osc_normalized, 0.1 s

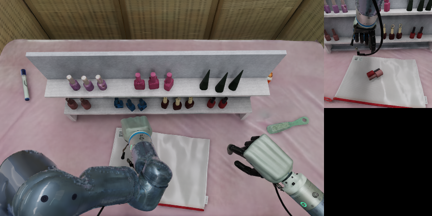R 335 -220 200, -10 71 -70, 65 58 49, 25, tips -28 94 114, -47 121 133, -43 80 86, -55 81 70, -70 83 57. L 390 29 114, -22 -32 -92, 91 27 -32, 33, tips 6 93 119, 22 124 140, 25 80 89, 38 82 73, 54 83 61. Camera 222 -27 857, 36 1 -93, 2 -100 0

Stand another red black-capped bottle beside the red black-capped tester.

[-0.001, 0.002, -0.001, 0.000, 0.000, 0.000, 0.55, 0.000, 0.000, 0.000, 0.000, 0.000, 0.000, 0.000, 0.000, 0.000, 0.000, 0.000, 0.000, 0.000, 0.000, 0.000, -0.036, 0.017, -0.079, -0.009, 0.047, 0.135, 0.19, 0.000, 0.000, 0.000, 0.000, 0.000, 0.000, 0.000, 0.000, 0.000, 0.000, 0.000, 0.000, 0.000, 0.000, 0.000]
